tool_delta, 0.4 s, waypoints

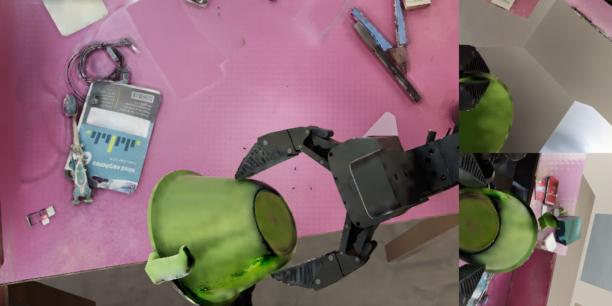R 23 784 119, -78 59 -23, -34 -9 93, 101. L 13 873 135, 13 -42 90, -70 -68 -21, 11. Camera 1026, 0 97 25, 100 0 0

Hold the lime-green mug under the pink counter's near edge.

R500499500502500500507 L499500502500500500489
